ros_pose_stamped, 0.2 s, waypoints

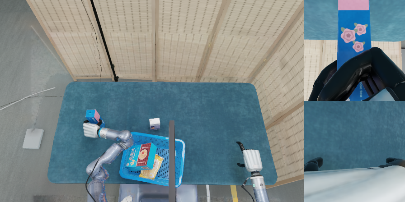R 331 -421 177, 44 38 -81, 86 9 51, 106, tips -12 68 138, -18 161 138, -24 80 86, -35 82 68, -53 81 63. L 507 402 144, 86 3 -50, -5 100 -2, 46, tips 3 89 123, 19 129 142, 23 76 89, 35 81 71, 51 82 61. Camera 58 25 1273, 47 3 -88, 4 -100 -1
right_pose: {position: {x: 0.3313, y: -0.4206, z: 0.1771}, orientation: {x: 0.603, y: 0.736, z: 0.302, w: 0.054}}
right_gripper: {position: 0.1060}
right_thumb: {thumb_x: -0.0122, thumb_y: 0.0682, thumb_z: 0.1382}
right_index: {index_x: -0.0182, index_y: 0.1609, index_z: 0.1377}
right_middle: {middle_x: -0.0237, middle_y: 0.0797, middle_z: 0.0863}
right_ring: {ring_x: -0.0354, ring_y: 0.0824, ring_z: 0.0677}
right_little: {little_x: -0.0529, little_y: 0.0811, little_z: 0.0631}
left_pose: {position: {x: 0.5066, y: 0.4024, z: 0.1439}, orientation: {x: -0.026, y: 0.867, z: 0.003, w: 0.498}}
left_gripper: {position: 0.0462}
left_thumb: {thumb_x: 0.0028, thumb_y: 0.0895, thumb_z: 0.1230}
left_index: {index_x: 0.0192, index_y: 0.1290, index_z: 0.1421}
left_middle: {middle_x: 0.0230, middle_y: 0.0755, middle_z: 0.0888}
left_ring: {ring_x: 0.0348, ring_y: 0.0814, ring_z: 0.0711}
left_little: {little_x: 0.0506, little_y: 0.0816, little_z: 0.0610}

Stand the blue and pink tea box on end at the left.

left_pose: {position: {x: 0.5086, y: 0.4025, z: 0.1399}, orientation: {x: -0.014, y: 0.882, z: 0.009, w: 0.471}}
left_gripper: {position: 0.0000}
left_thumb: {thumb_x: 0.0028, thumb_y: 0.0893, thumb_z: 0.1232}
left_index: {index_x: 0.0192, index_y: 0.1289, index_z: 0.1420}
